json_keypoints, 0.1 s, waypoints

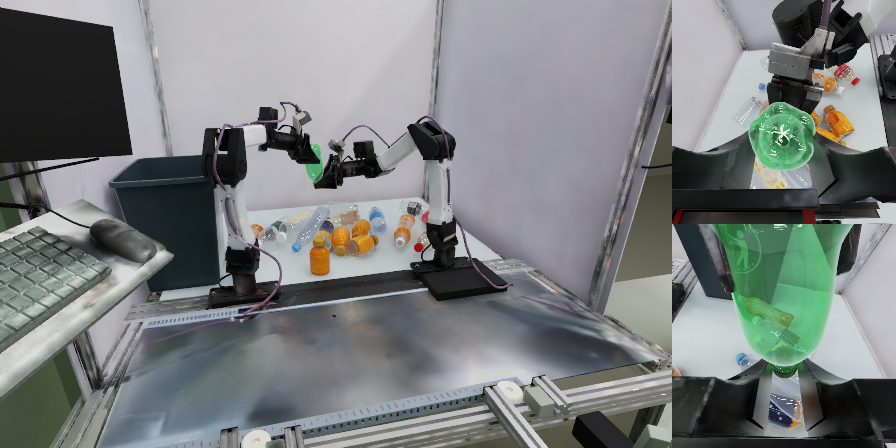R 335 33 234, 8 99 -8, 97 -6 24, 28. L 314 46 334, 23 -95 -23, -96 -18 -20, 54. Camera -994 251 608, 91 -19 -37, -22 -98 -2
{"right": {"points": [325.6, -86.7, 243.9, 312.0, 33.9, 228.0, 358.5, 31.1, 239.4]}, "left": {"points": [286.2, 159.1, 360.8, 278.2, 38.7, 326.0, 349.4, 52.4, 341.2]}}

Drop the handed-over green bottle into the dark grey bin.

{"right": {"points": [326.4, -86.9, 244.1, 283.6, 35.1, 221.2, 386.9, 29.7, 247.0]}, "left": {"points": [287.5, 159.2, 361.1, 297.9, 42.4, 330.5, 330.5, 48.4, 337.2]}}
